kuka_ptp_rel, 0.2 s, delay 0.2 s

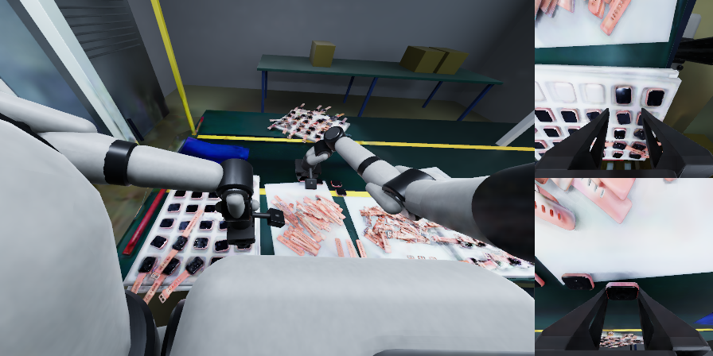R joints -39 13 -26 -63 -96 -67 -50, 601 -120 30, 20 0 -98, 0 100 1, 43. L joints -69 52 -93 -134 40 69 -13, 284 111 99, -1 1 -100, -100 -10 1, 50. Torso joints 526. Base. Camera 60 56 567, 70 -2 -71, 1 -100 4

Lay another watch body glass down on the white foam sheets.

R: PTP_REL {A1 0.04, A2 -0.53, A3 0.00, A4 0.83, A5 -1.36, A6 0.22, A7 1.05}
R: GRIP(32.1)
L: PTP_REL {A1 -0.04, A2 -0.80, A3 -1.36, A4 1.38, A5 0.42, A6 -1.58, A7 1.22}
L: GRIP(50.5)
